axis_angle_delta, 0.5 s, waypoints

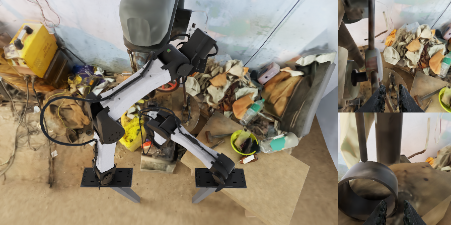R 430 55 353, 99 -10 -7, -10 -99 2, 19. L 372 -114 827, 79 -22 -58, -27 -96 -1, 16. Camera -169 -23 1338, 51 0 -86, 1 -100 0

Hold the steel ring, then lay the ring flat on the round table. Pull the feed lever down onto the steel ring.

right position: 0.9 -0.1 0.0; rotation: 0.45 -0.69 -0.56 0.5; gripper: 1.6
left position: 0.0 0.0 0.0; rotation: -0.77 -0.14 -0.63 0.1; gripper: 1.6
